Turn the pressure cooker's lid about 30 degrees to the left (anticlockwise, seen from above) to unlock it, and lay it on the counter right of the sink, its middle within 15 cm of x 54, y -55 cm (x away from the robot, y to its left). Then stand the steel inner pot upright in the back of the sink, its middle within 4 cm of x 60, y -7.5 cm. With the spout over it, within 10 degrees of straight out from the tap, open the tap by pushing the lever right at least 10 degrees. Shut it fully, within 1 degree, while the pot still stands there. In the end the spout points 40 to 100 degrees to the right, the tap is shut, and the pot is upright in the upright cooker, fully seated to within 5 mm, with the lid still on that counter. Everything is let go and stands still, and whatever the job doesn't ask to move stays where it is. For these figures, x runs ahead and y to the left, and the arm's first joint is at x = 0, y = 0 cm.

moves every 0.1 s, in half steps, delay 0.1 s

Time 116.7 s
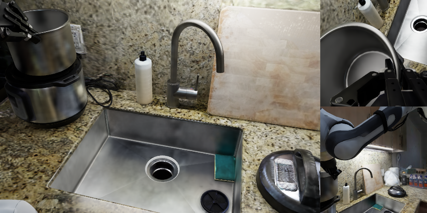C536 R416575432554575539517536408011e429496298

R465482547
R478480534
R486480527
R488480523
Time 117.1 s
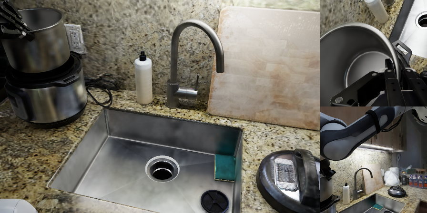C536 R412575436553575540518536408011e428497303

R486480522
R486480522
R487484521
R490490515
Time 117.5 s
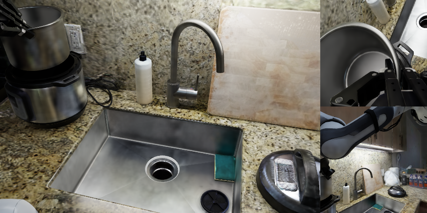C536 R411574437553575540519535408011e428498303

R494498508
hold
hold
R504500497
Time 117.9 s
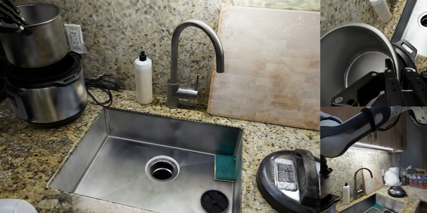C536 R410573439552575540519535408011e427498305

R504498497
R504498497
R504498497
R504498497
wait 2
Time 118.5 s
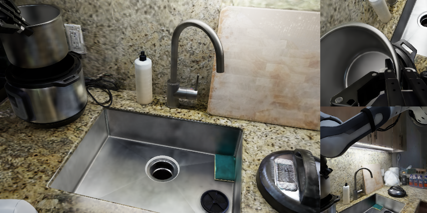C536 R410573439552576539519535408011e427498305

hold
hold
hold
hold
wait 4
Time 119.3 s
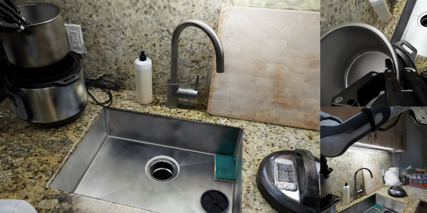C536 R410573439552575539519535408011e427498305

R501504498
R501502498
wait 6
R499512502
R499522502
R501538503
R502550505
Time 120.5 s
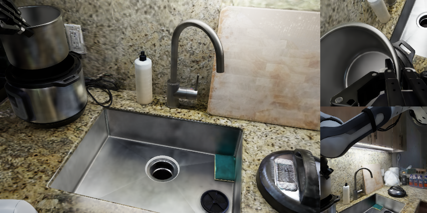C536 R410574438553576539519534408011e427498305

R500568509
R500582513
R500594518
R499600520
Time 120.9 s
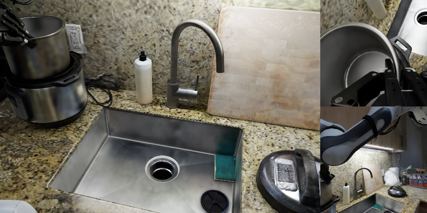C536 R411583438552576539519534408011e427499307

R498604513
R499600511
R499584511
R501570512
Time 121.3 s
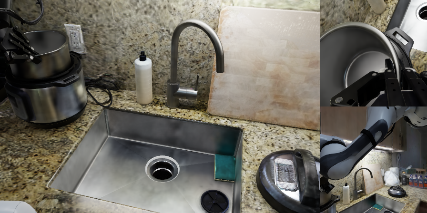C536 R411595438552576539519534408011e426500311

R501558512
R501550512
R499544511
R499538511
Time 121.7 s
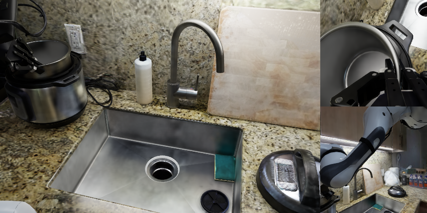C536 R411604438552576538519533408011e426501315

R499528511
R501520512
R501514512
R501510512
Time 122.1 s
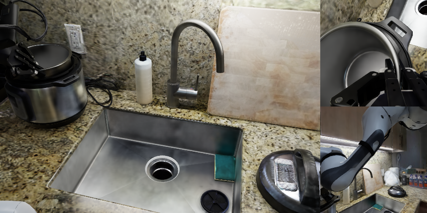C536 R411606438552576538519533408011e425502317

R499510511
R498510508
R497510505
R496510504
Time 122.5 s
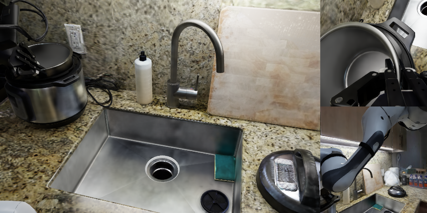C536 R411606439552575540519535408011e425502317

R496510503
R496508503
R496508500
R496508498497502501529
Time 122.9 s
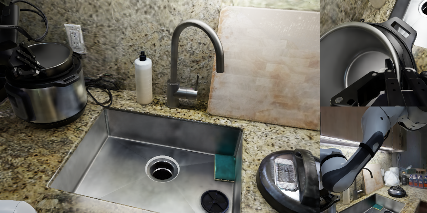C536 R411606440552575540519536409011e425502317

R496506498497502501529
R498506499497502501528
R500510491496502500518
R491500478494502499509
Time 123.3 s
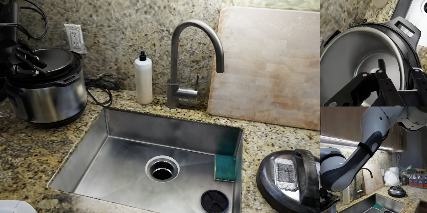C536 R410605442552575541519537409040e425503318

R482488469494502499500
R470464449494502499500
R458440432
R466420404
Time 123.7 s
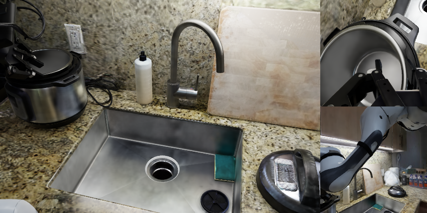C536 R407605440552576540518536409040e425502316

R483406379
R504412372496498496500
R519424375496498496500
R525442398496498496500
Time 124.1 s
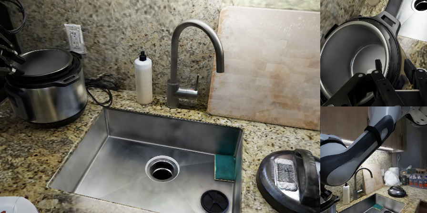C536 R401596428551576540517536408040e425499307

R524458418496498496500
R521472441496500496500
R519480458496500496500
R515484470496500496500
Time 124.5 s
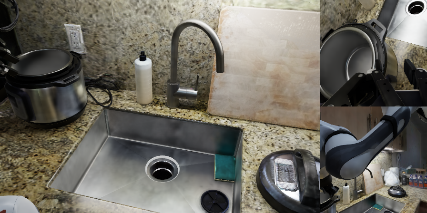C536 R402591419551576540518537409040e428496297

R513484475496500496500
R512484477496500496500
R512482477496500496500
R511484479
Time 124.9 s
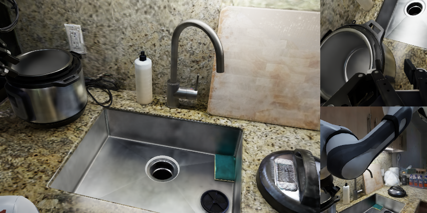C536 R403591418552576539518536408040e428496295

R508486484
R506492492
R505498498
R504502502
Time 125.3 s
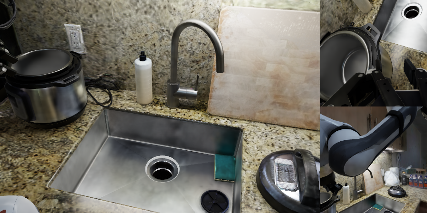C536 R404589416552576539519535408040e429496293

R503504504
R500504504
R497502505
R496502504
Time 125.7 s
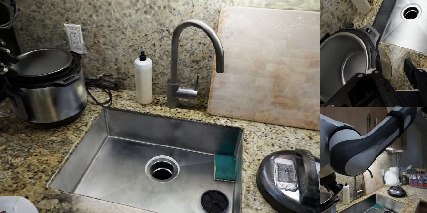C536 R405589416553576539518534408040e429496293

R496502504
R496502504
R497502505
R497502505
R497502505
R497502505
R497502505
R497502505
R497500505
R497500505
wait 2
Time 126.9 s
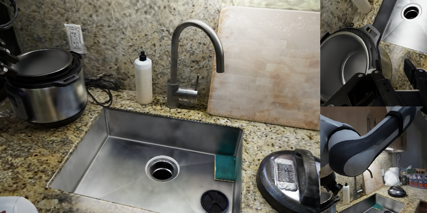C536 R404589416553576539518534408040e428496293

hold
hold
hold
hold
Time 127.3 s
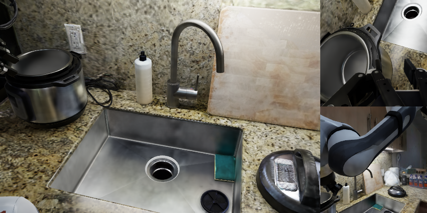C536 R404589416553576539518534408040e428496294

hold
hold
hold
hold
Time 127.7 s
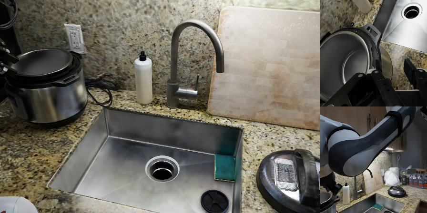C536 R404589416552576539518534408040e428496294

hold
hold
hold
hold
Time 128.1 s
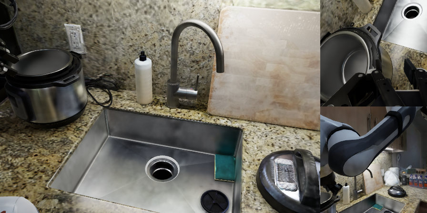C536 R404589416552576539518534408040e428496294

done
